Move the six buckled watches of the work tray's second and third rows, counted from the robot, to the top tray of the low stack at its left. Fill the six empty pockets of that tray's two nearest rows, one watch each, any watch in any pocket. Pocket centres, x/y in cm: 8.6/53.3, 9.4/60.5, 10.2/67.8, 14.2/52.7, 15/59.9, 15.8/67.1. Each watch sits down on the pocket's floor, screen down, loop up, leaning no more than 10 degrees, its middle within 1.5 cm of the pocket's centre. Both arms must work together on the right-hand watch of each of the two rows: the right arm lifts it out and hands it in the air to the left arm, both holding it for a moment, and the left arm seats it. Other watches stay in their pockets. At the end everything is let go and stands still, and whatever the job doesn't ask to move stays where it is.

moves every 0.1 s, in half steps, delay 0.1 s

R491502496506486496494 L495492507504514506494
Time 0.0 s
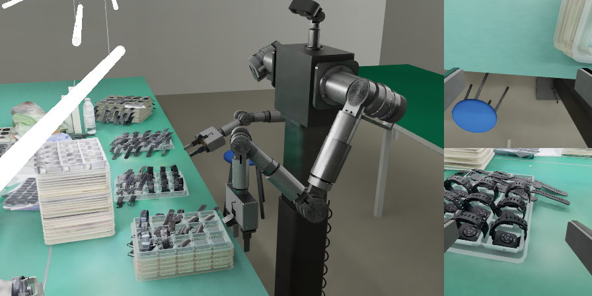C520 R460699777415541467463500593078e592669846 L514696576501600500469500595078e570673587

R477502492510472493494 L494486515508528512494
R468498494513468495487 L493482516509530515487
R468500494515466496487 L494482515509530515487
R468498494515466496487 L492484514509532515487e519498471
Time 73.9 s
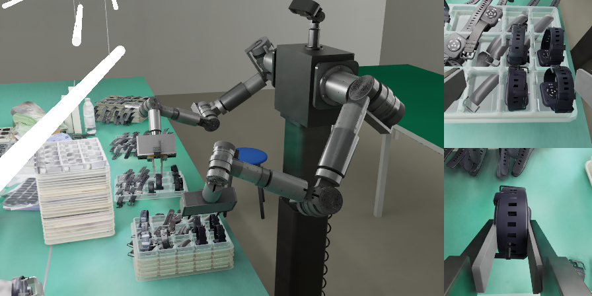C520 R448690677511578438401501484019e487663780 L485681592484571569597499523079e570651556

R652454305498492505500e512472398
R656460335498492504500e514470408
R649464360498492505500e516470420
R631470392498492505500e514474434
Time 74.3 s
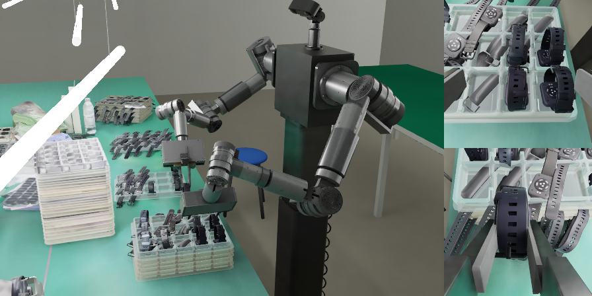C520 R475683647511577437402499481019e489659764 L485681592484571569597499523079e570651556

R603478425498492504500e513480451
R562488458e508488473
R525496483e502496490
R506498496
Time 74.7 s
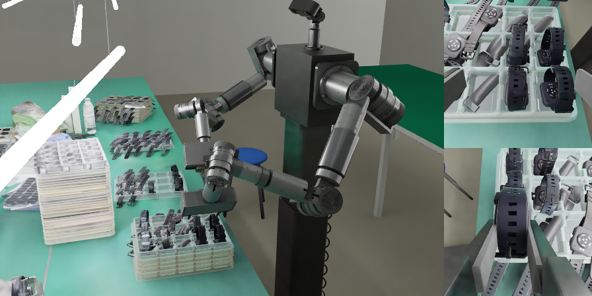C520 R489680637512577437403497478019e491656756 L485681592484571569597499523079e570651556

hold
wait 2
R499512502
R497524501
R497530501498500499500
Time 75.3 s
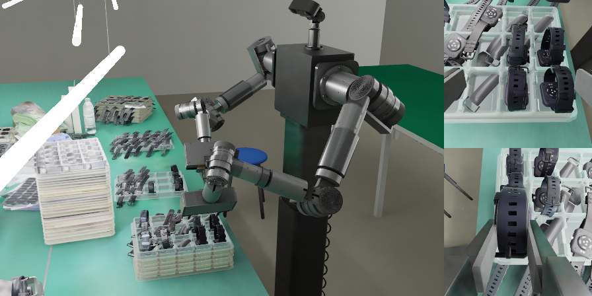C520 R489682636512576437403497478019e492657756 L485681592484571569597499523079e570651556

R499530502e519524506
R498530504e521522503
R502528501
R503528499
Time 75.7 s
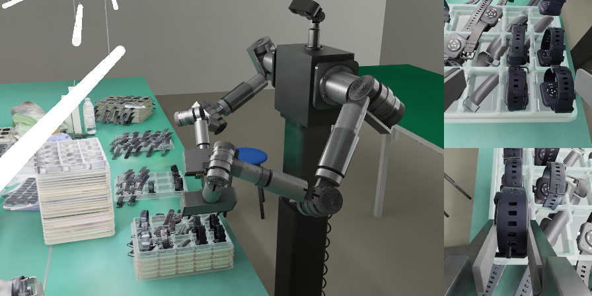C520 R488688637512576436403497478019e495660758 L485681592484571569597499523079e570651556

R502530501
R502530501
R502530501
R502524501
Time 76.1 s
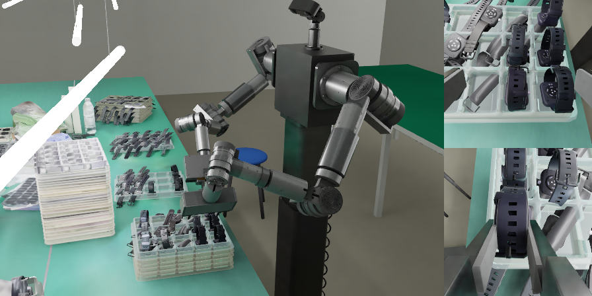C520 R489694636512576436403497478019e497662758 L485681592484571569597499523079e570651556

R502520501
R500514500
R500512500
R500506500500500500520
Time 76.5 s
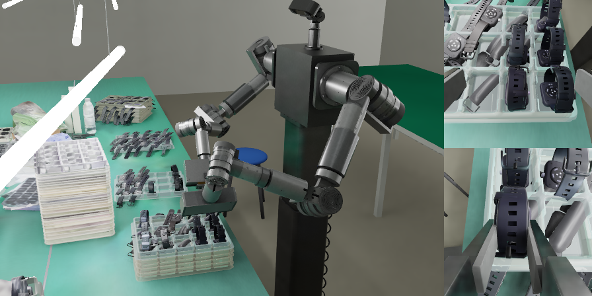C520 R489696636512576436403497478019e497663759 L485681592484571569597499523079e570651556

R501502503500500500520
R502500501500500500507
R500500500
R500488500
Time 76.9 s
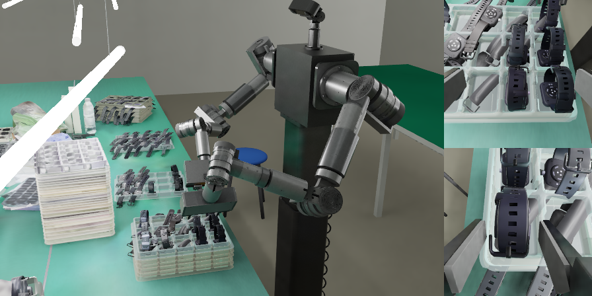C520 R489696637512576436403497478038e497663759 L485681592484571569597499523079e570651556

R500478500
R498472499
R500470500
R500470500
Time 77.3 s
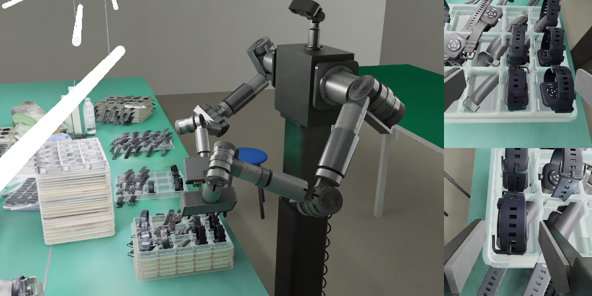C520 R489691637512576437403497478038e496662758 L485681592484571569597499523079e570651556

R498470499
R499472497e502494490
R499470497e503494488
R503480499
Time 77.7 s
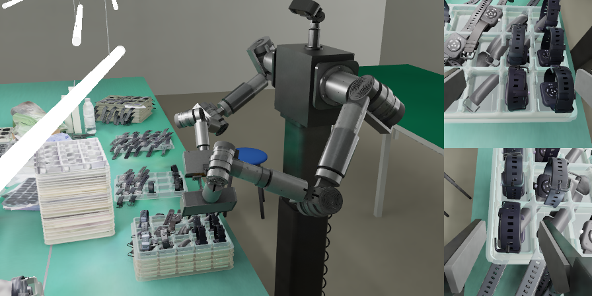C520 R489686637512576436403497478038e496660757 L485681592484571569597499523080e570651556

R501494498
hold
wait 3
R486506511e496504509
R448522543503502499500e489510530
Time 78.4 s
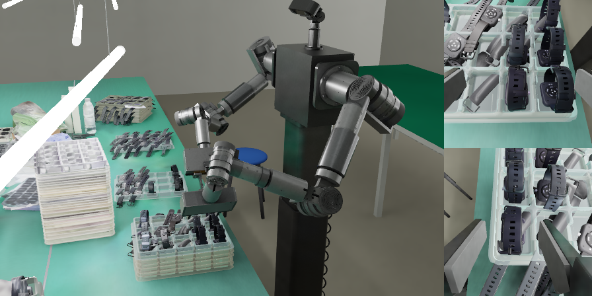C520 R488685637512576436403497477038e495661759 L485681592484571569597499523080e570651556

R401542585506504496500e476518559
R365558628505506493500e470522587
R341564666505508493500e468526611
R334568702505510493500e471524629
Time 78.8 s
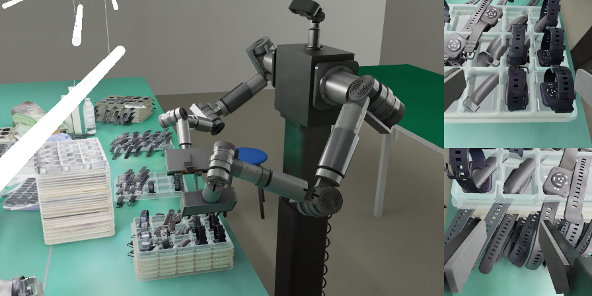C520 R463695662513578439402500479038e490664774 L485681592484571569597499523080e570651556

R341560721502510495500e476520638
R358550732499510497500e486514640
R382534721497510501500e494506631
R407522700499508502500e499500616
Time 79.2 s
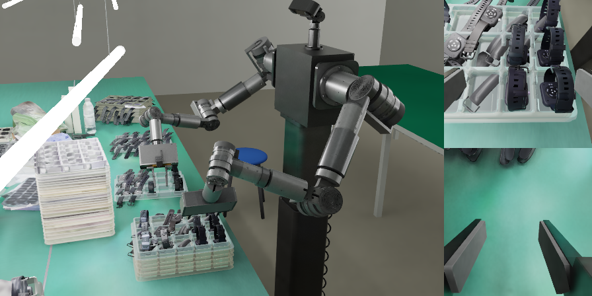C520 R432705712511577437401501483038e486667801 L485681592484571569597499523080e570651556

R434510654499506502500e500494585
R462504597e503496554
R483502538e503498523
R497502507
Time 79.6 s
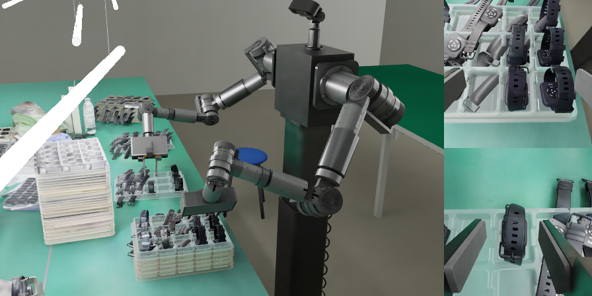C520 R425706729510577437401501486038e486666812 L485681592484571569597499523080e570651556

hold
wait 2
R500510500
R502520501499500502500
R502522501
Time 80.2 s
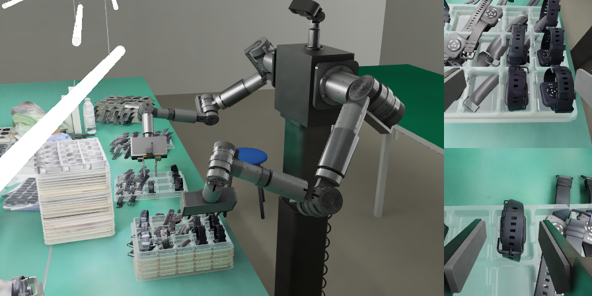C520 R425709729509577437401500486038e487667813 L485681592484571569597499523080e570651556

R504524500
R503524499
R502526501
R502522501
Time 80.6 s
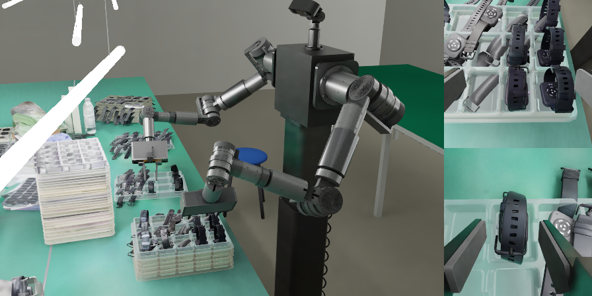C520 R426713729509577436401500485038e488668813 L485681592484571569597499523080e570651556

R500518500
R500512500500500500494
R503506499500500500494
R501504498500500500487
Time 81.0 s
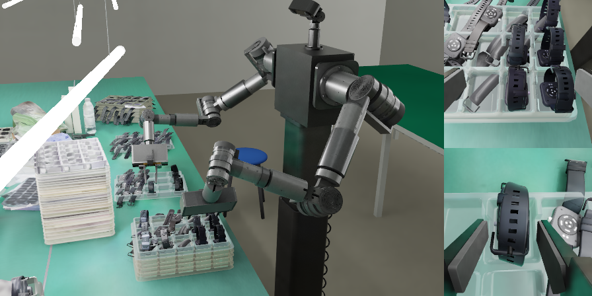C520 R426716729509577436401500486034e489669812 L485681592484571569597499523080e570651556

R500502500500500500487
R500500500500500500487
R500500500500500500487
R500494500500500500489
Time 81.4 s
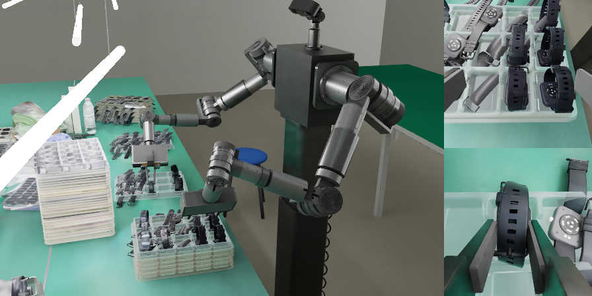C520 R426716728509577436401500485020e489669812 L485681592484571569597499523080e570651556

R502488501500500500489
R502482501500500500494
R502478501500500500494
R500476500500500500494
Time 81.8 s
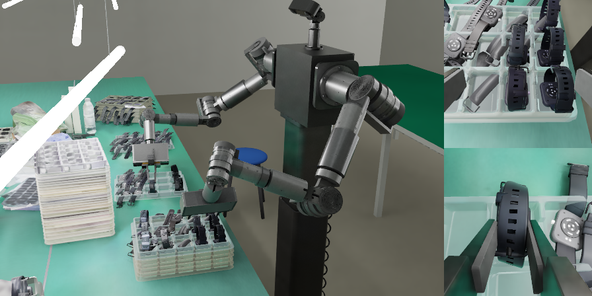C520 R427713728510577437401500485019e489668813 L485681592484571569597499523080e570651556

R500476500500500500504
R500476500
R499476502
R497476501
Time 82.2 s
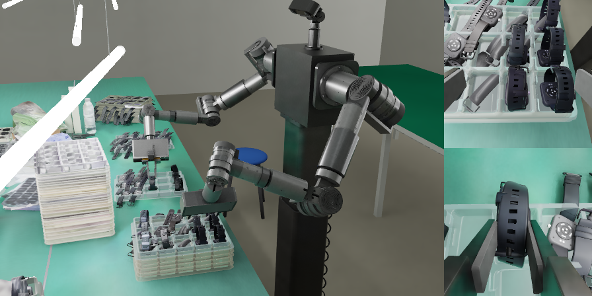C520 R427708728510577437401500485019e488667813 L485681592484571569597499523080e570651556

R498476499
R498476499
R498476499
R500476500
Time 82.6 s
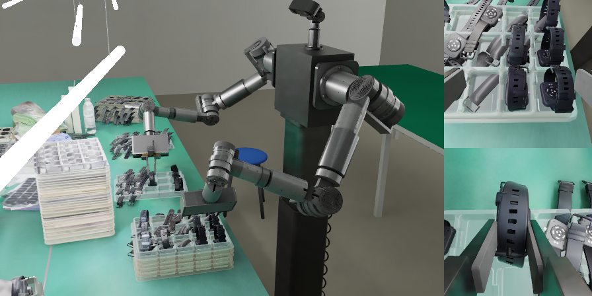C520 R427703728510577437401500485019e486666813 L485681592484571569597499523080e570651556

R499476502
R497486501
R498496499
hold
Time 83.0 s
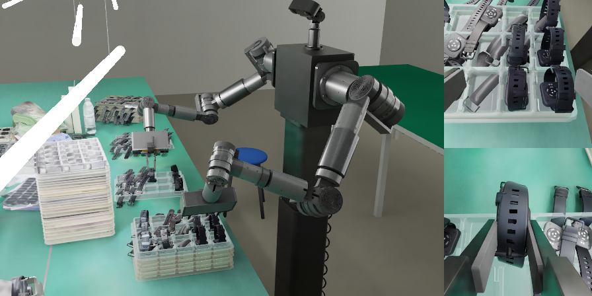C520 R427700728510577437401500485019e485665812 L485681592484571569597499523080e570651556

hold
R501498483e500500489
R509490436498500499500e495500456
R524478373497498497500e489496412
R543464318495494496500e489486372
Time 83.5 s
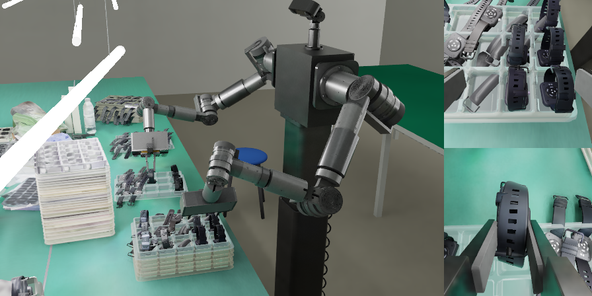C520 R428699716510577436401502486019e485664802 L485681592484571569597499523080e570651556

R566446282495492496500e495476344
R593430261497490497500e504462327
R617418255498486499500e518450322
R634414273499486502500e532442333
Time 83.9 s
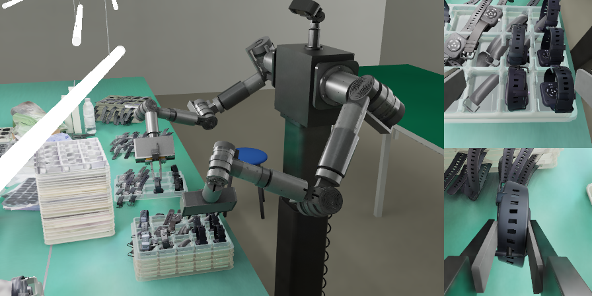C520 R448685664516576437402504480019e487657769 L485681592484571569597499523080e570651556

R641416300500486504500e543442353
R637428338499488506500e547446379
R616442381499490506500e544458410
R575464430500492504500e529472445
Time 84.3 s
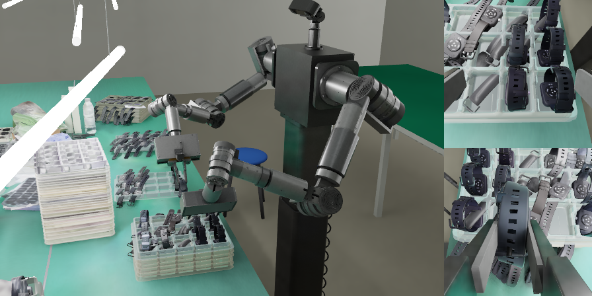C520 R472672634517577438404500473019e493648747 L485681592484571569597499523080e570651556

R532484473e512486477
R507496494
hold
hold
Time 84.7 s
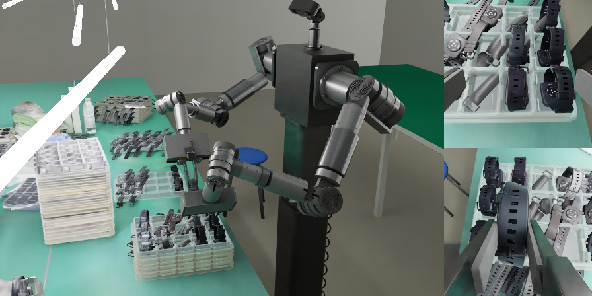C520 R475671632518577438404500472019e496646743 L485681592484571569597499523080e570651556

hold
R500512500
R498524499
R500528500
R499528502501502498500
R500530500
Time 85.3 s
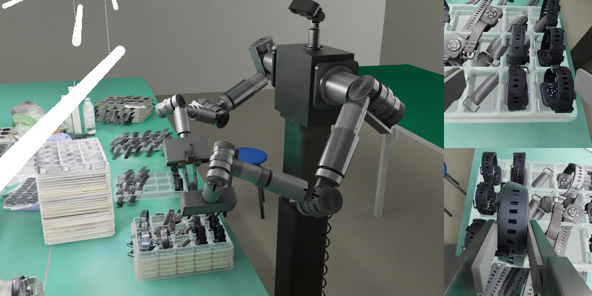C520 R474675632517576438404500473019e497648743 L485681592484571569597499523080e570651556

R502530501
R502530501
R499530502
R501528503
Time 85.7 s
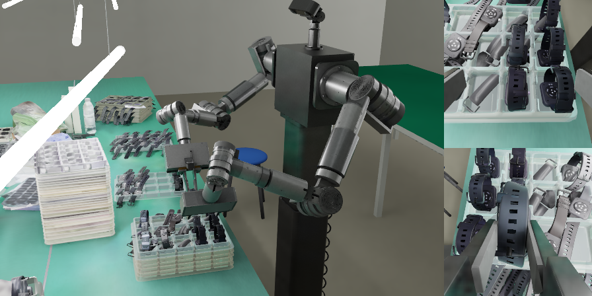C520 R474681632517576438404500473019e498650744 L485681592484571569597499523080e570651556

R502528501
R502530501
R502530501
R502530501
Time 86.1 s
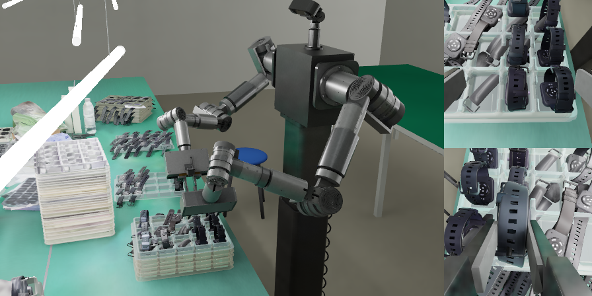C520 R474687632517576438404500473019e499653745 L485681592484571569597499523080e570651556

R502528501
R500530500e496506509
R500528500e496506509
R498526504
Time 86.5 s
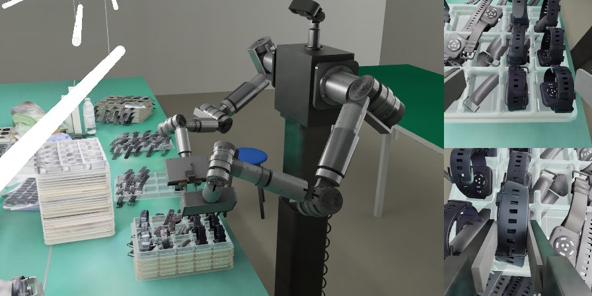C520 R474693632517577438404500473019e500654746 L485681592484571569597499523080e570651556

R501520503
R502514501
R500510500
R500506500500500500519
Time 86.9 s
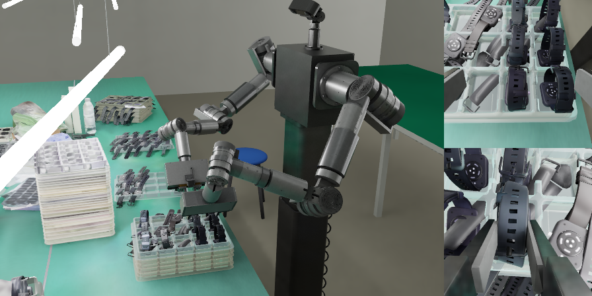C520 R474696632517577438404500473025e500655747 L485681592484571569597499523080e570651556

R500502500500500500519
R500500500500500500507
hold
R502488501
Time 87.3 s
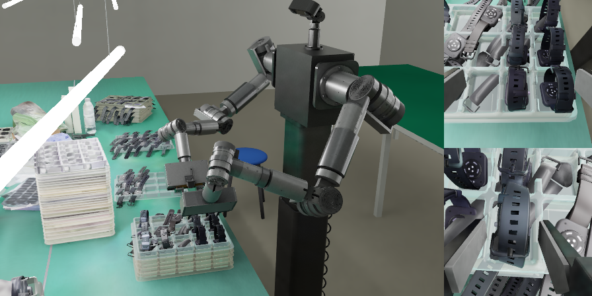C520 R474696632517577438404500473038e500655747 L485681592484571569597499523080e570651556

R502478501
R498472499
R498470499e484488502
R498470499
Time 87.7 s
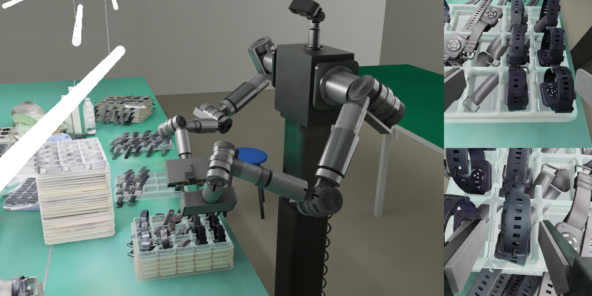C520 R475691632518576438404501473038e498654747 L485681592484571569597499523080e570651556

R496472500
R498470499
R498470499
R498472499500500500540
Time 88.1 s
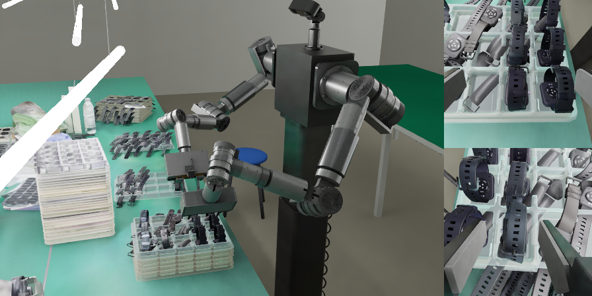C520 R474685632518577438404501473048e496651746 L485681592484571569597499523080e570651556

R500472500500500500540
R500470500500500500522
R498472499
R498484499
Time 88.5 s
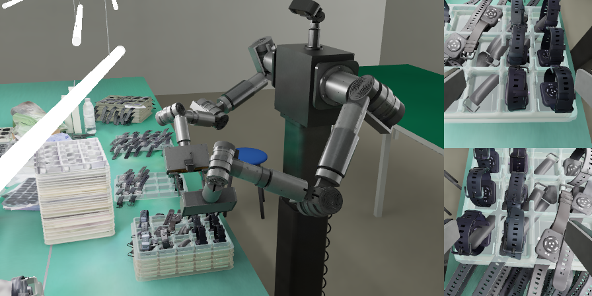C520 R474680633517577439404501474079e495650746 L485681592484571569597499523080e570651556

R499494497
hold
hold
hold
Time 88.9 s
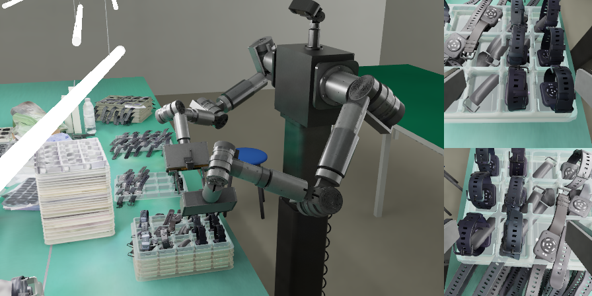C520 R474680632517577438404501473079e495649746 L485681592484571569597499523080e570651556

hold
hold
hold
hold
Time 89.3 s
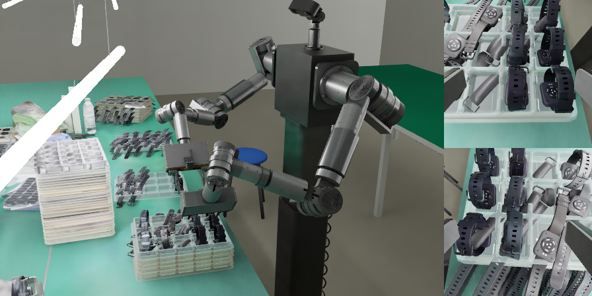C520 R474680632517577438404501473079e495649746 L485681592484571569597499523080e570651556

hold
hold
hold
hold
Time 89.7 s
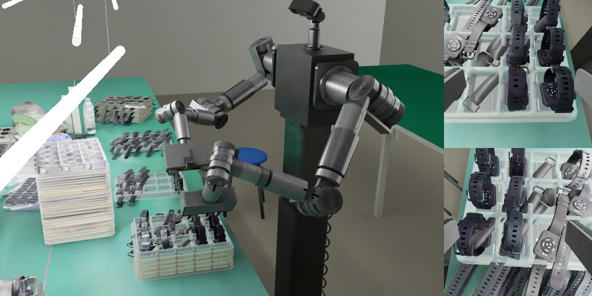C520 R474680632517577438404501473079e495649746 L485681592484571569597499523080e570651556

hold
hold
hold
hold
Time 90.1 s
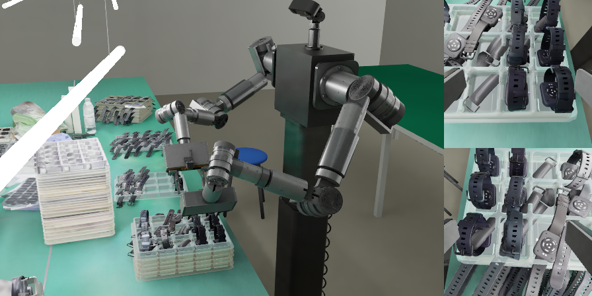C520 R474680632517577438404501473079e495649746 L485681592484571569597499523080e570651556

done
